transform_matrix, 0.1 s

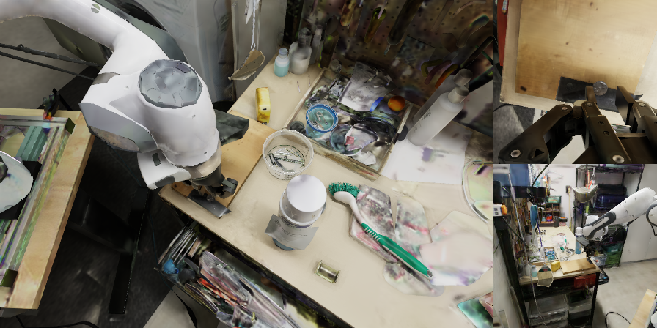R 593 -53 55, 2 2 -100, 95 -31 1, 27. Camera 687 -285 651, -3 45 -89, 100 6 0
matrix: 0.307 0.952 0.017 0.593 0.952 -0.307 0.020 -0.053 0.024 0.010 -1.000 0.055; gripper: 0.027

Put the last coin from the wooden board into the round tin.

matrix: 0.310 0.951 0.009 0.593 0.951 -0.310 0.016 -0.054 0.018 0.003 -1.000 0.053; gripper: 0.028
